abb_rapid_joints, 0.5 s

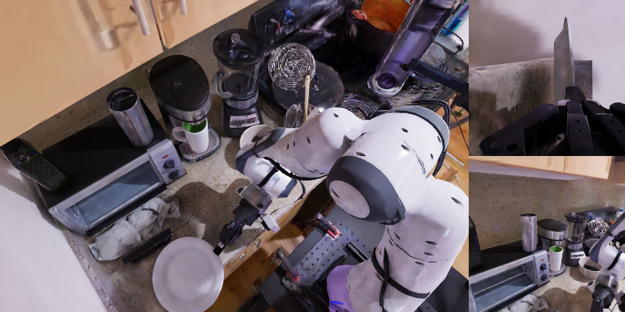R joints -7 20 5 -146 77 105 -70, 354 227 77, -12 96 -27, 7 28 96, 2. Camera 202 303 1006, 33 -32 -89, -70 -72 0
MoveAbsJ [-7.1,20.1,5.1,-145.6,76.9,104.5,-70.5], vmax, fine, tool0;
g_MoveTo 2.0;

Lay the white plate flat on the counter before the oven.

MoveAbsJ [-7.1,23.6,5.1,-144.0,77.4,105.1,-73.7], vmax, fine, tool0;
g_MoveTo 1.9;
